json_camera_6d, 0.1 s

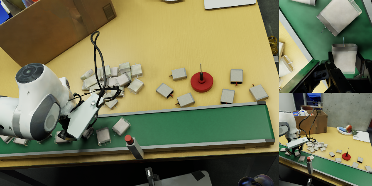R -185 125 952, 22 51 83, -48 80 -36, 40. Camera 871, -22 -50 -84
{"arm": {"position": [-0.185, 0.125, 0.952], "rotation": [0.847, 0.327, -0.419, -0.485, 0.798, -0.357], "gripper": 0.040}}

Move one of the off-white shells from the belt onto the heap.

{"arm": {"position": [-0.185, 0.124, 0.949], "rotation": [0.843, 0.333, -0.422, -0.492, 0.796, -0.354], "gripper": 0.001}}
